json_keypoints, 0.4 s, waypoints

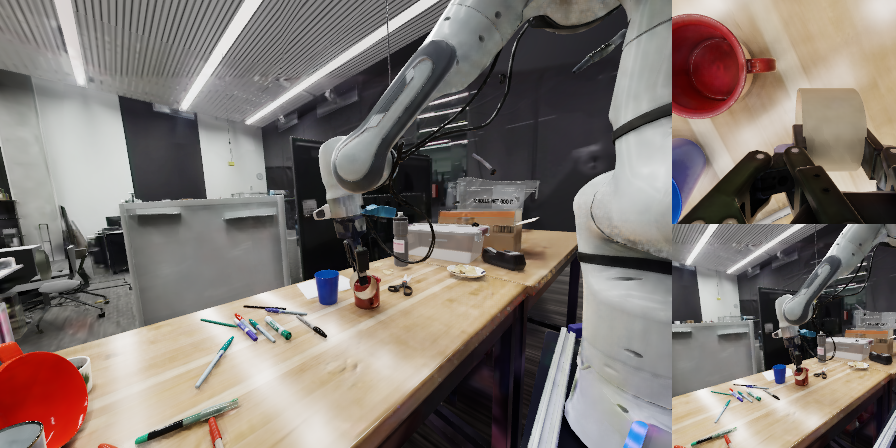R 423 95 133, -8 -15 -98, -87 49 -1, 41. Camera 53 474 329, 77 -63 -10, -64 -77 -5
{"arm": {"points": [432.2, 113.7, 251.1, 449.1, 80.3, 133.1, 396.1, 110.2, 132.8]}}

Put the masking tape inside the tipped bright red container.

{"arm": {"points": [447.4, 165.5, 252.6, 441.0, 164.6, 132.3, 428.4, 181.1, 134.7]}}
